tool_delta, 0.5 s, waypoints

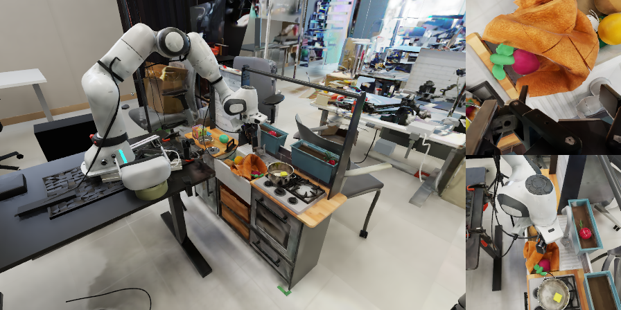R 107 661 1164, 10 100 1, -19 1 98, 86. Camera 890, 0 52 85, 100 0 0

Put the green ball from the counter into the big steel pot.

R593684490499494494501
